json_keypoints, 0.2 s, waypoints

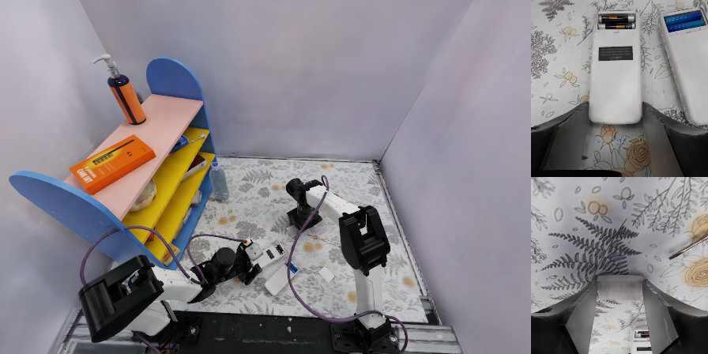R 362 -116 18, 7 -12 -99, -86 -51 1, 46. L 213 40 23, 50 -74 -46, -83 -56 0, 54. Camera -75 8 859, 64 1 -77, 4 -100 1
{"right": {"points": [353.6, -101.5, 136.8, 389.8, -99.4, 17.7, 333.5, -133.1, 18.1]}, "left": {"points": [153.5, 128.2, 77.7, 182.7, 19.4, 22.5, 243.7, 60.4, 22.8]}}

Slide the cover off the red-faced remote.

{"right": {"points": [356.6, -101.2, 135.5, 389.6, -102.3, 16.9, 342.4, -130.4, 16.7]}, "left": {"points": [153.5, 128.3, 77.7, 188.3, 23.1, 22.6, 238.1, 56.6, 22.9]}}
